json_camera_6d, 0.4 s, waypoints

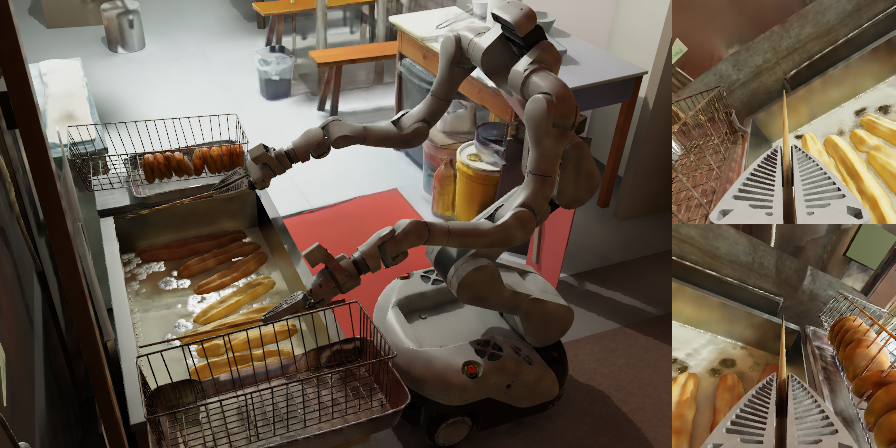R -357 -96 2100, -89 44 8, -35 -79 51, 12. L -161 224 1642, -86 51 -7, -15 -11 98, 12. Base. Camera 1173, 0 -83 -56
{"right": {"position": [-0.357, -0.096, 2.100], "rotation": [-0.282, -0.426, -0.860, -0.347, -0.790, 0.505], "gripper": 0.012}, "left": {"position": [-0.161, 0.224, 1.642], "rotation": [-0.496, -0.853, -0.166, -0.147, -0.106, 0.983], "gripper": 0.012}, "base": [0.000, 0.000, 0.000]}

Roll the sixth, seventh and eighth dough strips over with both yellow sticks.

{"right": {"position": [-0.323, -0.115, 2.109], "rotation": [-0.208, -0.136, -0.969, -0.604, -0.761, 0.237], "gripper": 0.000}, "left": {"position": [-0.133, 0.169, 1.708], "rotation": [-0.537, -0.837, 0.105, 0.184, 0.005, 0.983], "gripper": 0.000}, "base": [0.000, 0.000, 0.000]}
